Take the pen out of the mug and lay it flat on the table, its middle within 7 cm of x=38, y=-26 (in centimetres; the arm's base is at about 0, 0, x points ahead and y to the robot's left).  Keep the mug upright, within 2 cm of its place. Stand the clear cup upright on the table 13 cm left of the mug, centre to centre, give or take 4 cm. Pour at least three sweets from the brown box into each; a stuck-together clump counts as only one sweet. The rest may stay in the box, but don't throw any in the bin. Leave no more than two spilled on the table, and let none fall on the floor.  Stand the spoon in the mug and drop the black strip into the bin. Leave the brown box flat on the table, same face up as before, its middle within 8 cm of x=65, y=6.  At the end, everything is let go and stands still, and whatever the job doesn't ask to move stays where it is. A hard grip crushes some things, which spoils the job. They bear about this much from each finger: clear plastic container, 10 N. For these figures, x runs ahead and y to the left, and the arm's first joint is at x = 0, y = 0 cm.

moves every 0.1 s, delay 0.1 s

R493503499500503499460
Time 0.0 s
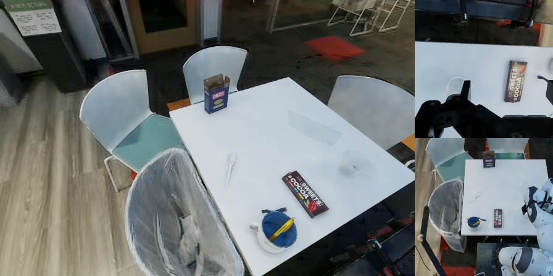C549 R640583325484597481415476453088e672480226

R487506497500506499460
R472512494500512498460
R459518492501517497460
R442526488501525496462
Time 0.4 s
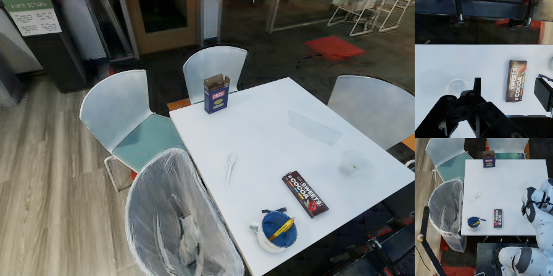C549 R637585324484597481412477458061e672480226

R430532485502530494472
R422536482502535494482
R419538481501537493491
R419539481501538493500
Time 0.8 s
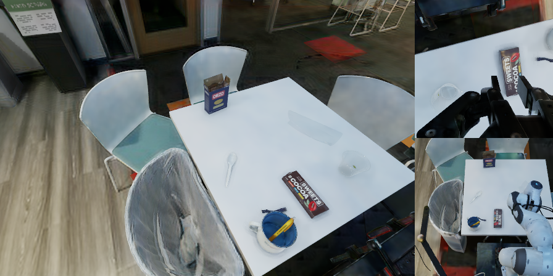C549 R613594319485598488402484489028e667479228

R419540482501538493500
R418541483501539493500
R417542483500539494500
R416541483499539494500
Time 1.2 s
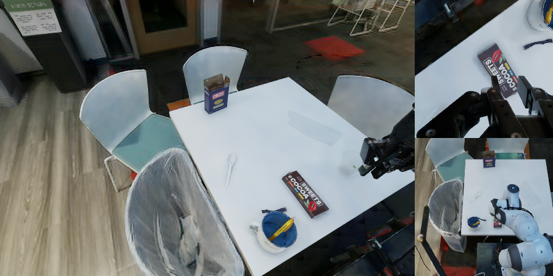C549 R591606313490599496404491525028e657476236

R413540484499539495500
R413539487499537495500
R416539489499536495500
R424536492498532496500
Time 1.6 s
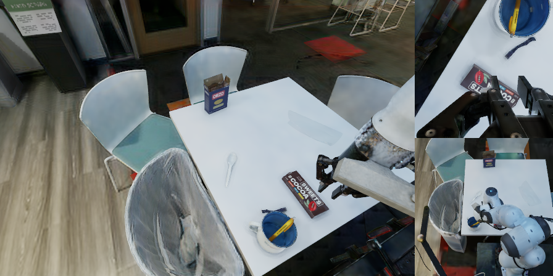C549 R568616306495600501419496558028e643477250

R431533495498529497500
R444527498498524498500
R454522499498519498500
R464516499498515498500
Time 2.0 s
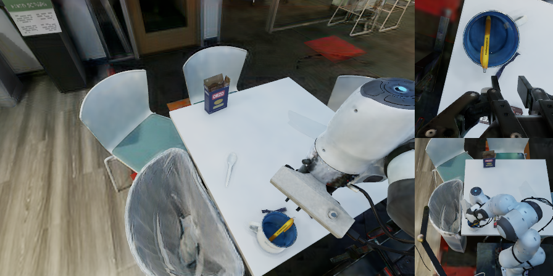C549 R553623304498600501434498575028e633480264

R472512500499512498500
R482507501500508498500
R490504502500505498500
R495501503500503498500
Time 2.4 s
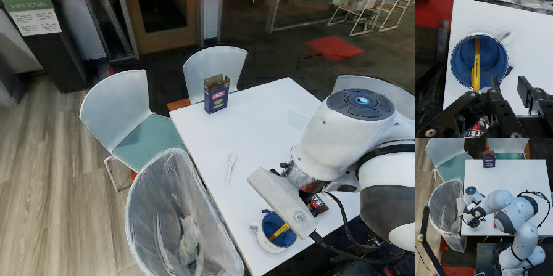C549 R545627302498600499442499582028e627483270

R498500504
R499499504
R499499503
R499499502
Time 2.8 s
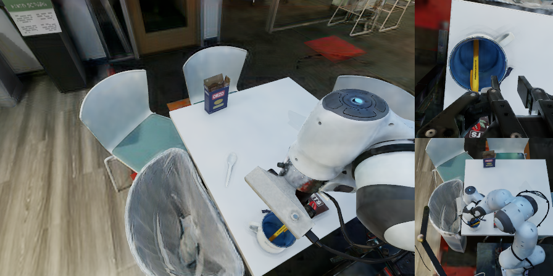C549 R545627303499600499443500582028e627484271

R499500501
hold
hold
hold
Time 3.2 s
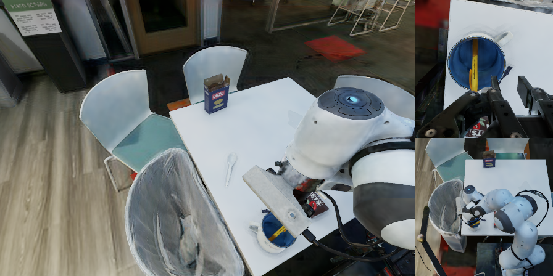C549 R544627303500600500444500583028e626484271

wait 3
R499504501
R499508501
R498521502500502500500
R496532502
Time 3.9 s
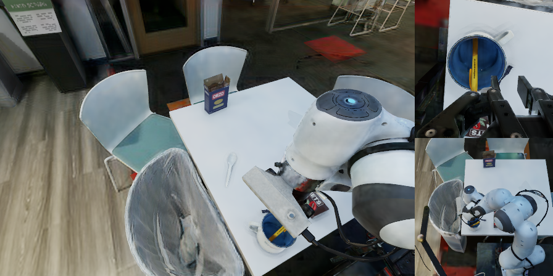C549 R545628304501600500444501583028e625485273

R494541502500503501500
R492546501500503502500
R492542500499502502500
R492537500
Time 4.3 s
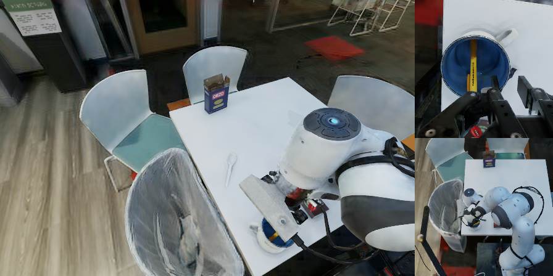C549 R545640304502600500446501584028e620489277

R492526500
R492518501500500503500
R493509501501500503500
R494504500501500503500
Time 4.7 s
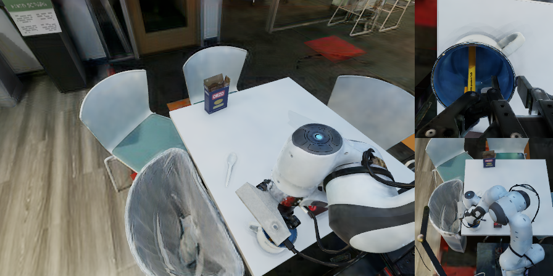C549 R545647304503600499446502584028e615494281

R494501500501500503500
R495499500500500503500
R495499500500500503500
R496500500
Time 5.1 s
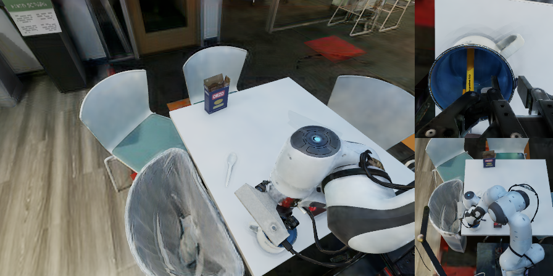C549 R544647304502600500446501584028e615494281

R497500499
hold
hold
R502500499
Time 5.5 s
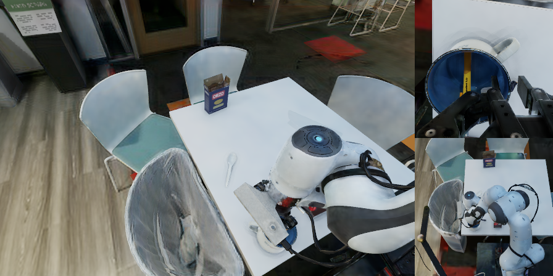C549 R543647304500600500446500584028e614494281

R502500499
R502500499
R502500499
R502499499
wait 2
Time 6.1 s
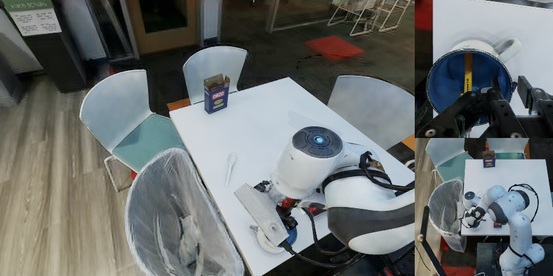C549 R543647304500600500446500584028e614494281

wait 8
R500499500500500500472
R500499500500500500472
R500499500500500500475
R501500499500500500485
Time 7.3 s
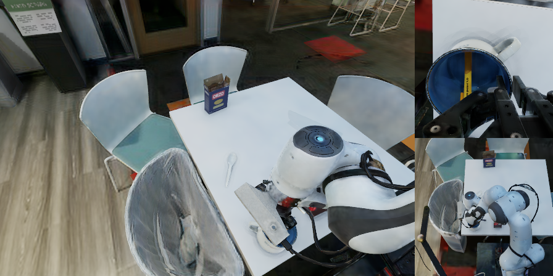C549 R543647304500600500447500585009e615494281

R501500500500500500491
R501500500500500500491
R500500500500500500491
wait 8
R503500501
R506500502
R509500504
R511500506
R512501507
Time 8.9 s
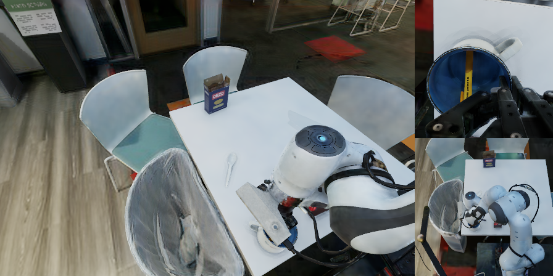C549 R545647305500600500447500585009e615494281

R512501507
R509501505
R506502503
R504502502
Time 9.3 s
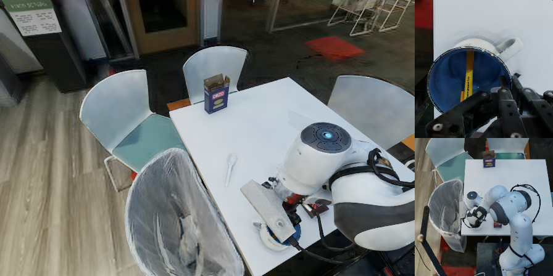C549 R547647306500600500447500585009e616493281

R503502502
R503502502
R503502502
R503502502
R503502502
R502502502
R502502501
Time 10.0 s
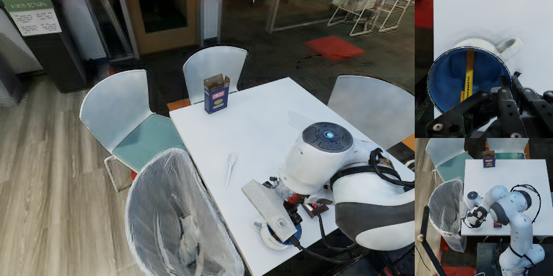C549 R547646306500600500447500585009e617493281

R501502501
R501502501
R501502500500499500516
R501502500500499500516
R501501500500500500516
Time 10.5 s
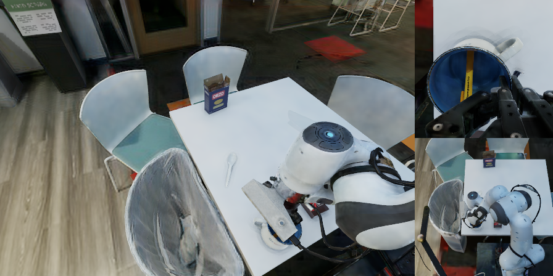C549 R548647306500600500446500584018e617493281

R498500500500500500507
R495493499
R494487499
R496476497501500499500
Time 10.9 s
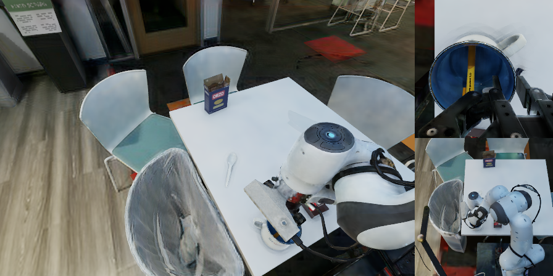C549 R549647306500600500446500584025e617492281

R498466494502501497500
R506465485506501490500
R513467476509502485500
R515473472510502483500
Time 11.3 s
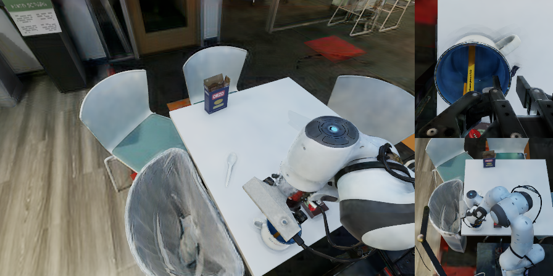C549 R549640304505600502446501584025e619489276

R515479473511503483500
R513484483510503487500
R510488492509503490500
R506491501507502494500
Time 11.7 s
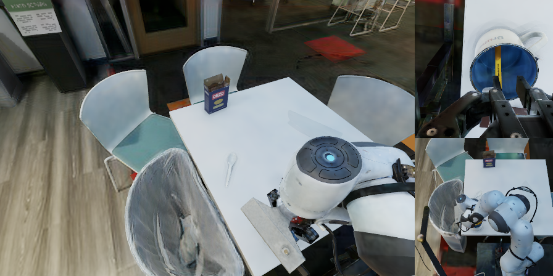C549 R552636295518598509447502585025e619487269

R503493505505502496500
R501493506504502497500
R500494506504502498500
R499493505504502498500
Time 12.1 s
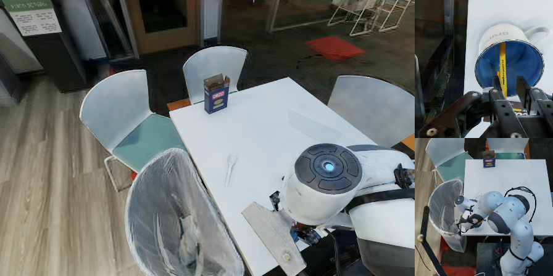C549 R553636295520597510447502585025e619486268

R498493505504502498500
R497494504503501498500
R497495502
R498498501
